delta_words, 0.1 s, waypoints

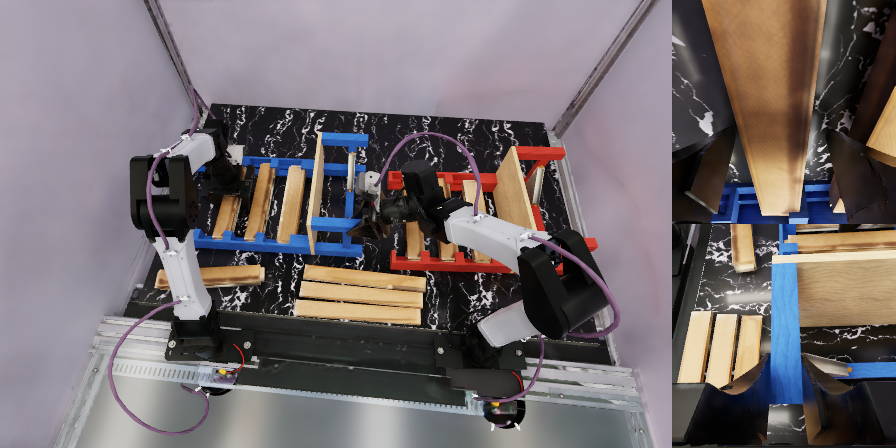R 28 754 438, -93 36 7, 8 1 100, 23. L -301 881 589, 4 99 14, 100 -3 -8, 80. Camera 899, -1 86 51, 100 1 0

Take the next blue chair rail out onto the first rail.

R tipaway 0 close 23 L left 6 up 3 away 6 tipaway 1 tipleft 2 open 1
